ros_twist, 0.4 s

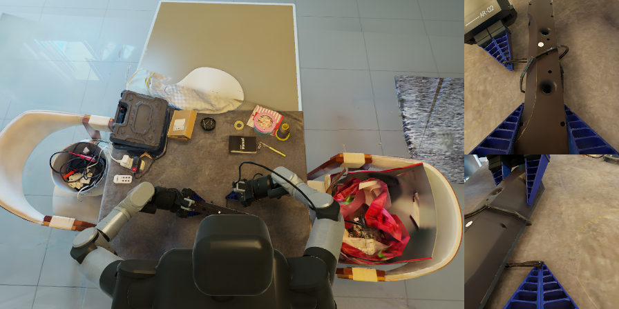R 348 -6 15, -10 85 -51, 99 6 -9, 3. L 301 106 36, -8 -79 -60, -94 27 -23, 52. Camera 37 -23 1312, 37 0 -93, -1 -100 0

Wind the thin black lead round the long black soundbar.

right_twist: {linear: {x: -0.002, y: 0.000, z: 0.002}, angular: {x: 0.00, y: 0.00, z: 0.01}}
right_gripper: {position: 0.000}
left_twist: {linear: {x: 0.001, y: -0.001, z: 0.000}, angular: {x: 0.00, y: 0.00, z: 0.00}}
left_gripper: {position: 0.011}
